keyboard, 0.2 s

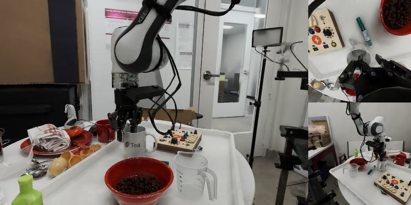R -87 227 581, 2 100 -1, -62 1 -78, 50. Camera 310, 0 18 98, 100 -2 0

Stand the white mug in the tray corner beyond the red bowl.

> w1 x4
